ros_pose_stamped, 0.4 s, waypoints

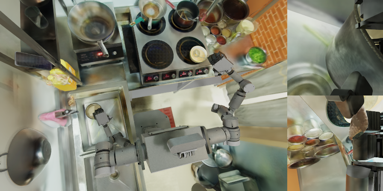R 551 -527 495, 71 -34 -62, -70 -40 -59, 0, tips -62 -83 121, -60 -94 118, -31 -91 90, -6 -89 63. L 308 497 55, 5 26 -96, 76 62 21, 0, tips -58 103 101, -55 109 109, -26 116 109, -11 105 32. Camera 169 217 1399, 19 -13 -97, -18 -98 10
right_pose: {position: {x: 0.5510, y: -0.5267, z: 0.4953}, orientation: {x: -0.720, y: 0.541, z: -0.427, w: 0.086}}
right_gripper: {position: 0.0000}
right_thumb: {thumb_x: -0.0621, thumb_y: -0.0830, thumb_z: 0.1206}
right_index: {index_x: -0.0596, index_y: -0.0939, index_z: 0.1183}
right_middle: {middle_x: -0.0313, middle_y: -0.0906, middle_z: 0.0898}
right_ring: {ring_x: -0.0057, ring_y: -0.0895, ring_z: 0.0626}
left_pose: {position: {x: 0.3084, y: 0.4967, z: 0.0549}, orientation: {x: -0.415, y: -0.899, z: -0.132, w: 0.031}}
left_gripper: {position: 0.0000}
left_thumb: {thumb_x: -0.0580, thumb_y: 0.1031, thumb_z: 0.1013}
left_index: {index_x: -0.0550, index_y: 0.1092, index_z: 0.1087}
left_middle: {middle_x: -0.0257, middle_y: 0.1160, middle_z: 0.1085}
left_ring: {ring_x: -0.0111, ring_y: 0.1047, ring_z: 0.0317}

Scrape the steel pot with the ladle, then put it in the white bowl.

right_pose: {position: {x: 0.5511, y: -0.5268, z: 0.4918}, orientation: {x: -0.720, y: 0.542, z: -0.424, w: 0.087}}
right_thumb: {thumb_x: -0.0620, thumb_y: -0.0835, thumb_z: 0.1201}
right_middle: {middle_x: -0.0313, middle_y: -0.0907, middle_z: 0.0900}
right_ring: {ring_x: -0.0057, ring_y: -0.0895, ring_z: 0.0627}
left_pose: {position: {x: 0.3076, y: 0.4965, z: 0.0517}, orientation: {x: -0.416, y: -0.899, z: -0.132, w: 0.034}}
left_thumb: {thumb_x: -0.0578, thumb_y: 0.1034, thumb_z: 0.1004}
left_index: {index_x: -0.0550, index_y: 0.1094, index_z: 0.1089}
left_middle: {middle_x: -0.0258, middle_y: 0.1163, middle_z: 0.1088}
left_ring: {ring_x: -0.0117, ring_y: 0.1048, ring_z: 0.0301}
